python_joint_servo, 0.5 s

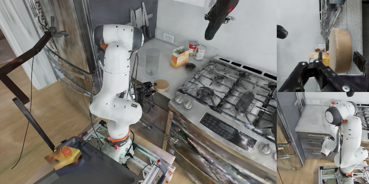R joints 18 19 17 -161 -115 86 88, 442 21 27, 87 -49 0, 0 0 -100, 63. Camera -374 -389 845, 60 41 -69, 56 -83 0
arm.servo_j([0.320, 0.324, 0.293, -2.816, -2.014, 1.497, 1.541])
arm.gripper.move(0.063)

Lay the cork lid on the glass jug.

arm.servo_j([0.322, 0.361, 0.271, -2.793, -2.051, 1.492, 1.538])
arm.gripper.move(0.064)
